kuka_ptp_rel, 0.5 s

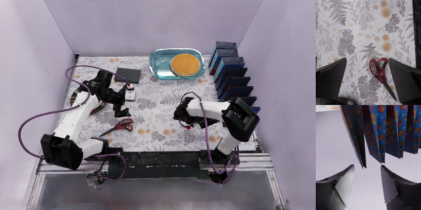R joints 53 93 52 -86 49 -33, 192 -286 156, 36 -78 -51, 93 32 17, 52. L joints -12 64 58 -64 47 73, 193 158 192, 8 -77 -63, -99 1 -13, 88. Camera -220 27 942, 49 0 -87, 2 -100 1

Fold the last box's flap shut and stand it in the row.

R: PTP_REL {A1 0.06, A2 0.00, A3 -0.17, A4 0.03, A5 0.20, A6 -0.29}
R: GRIP(52.2)
L: GRIP(87.6)
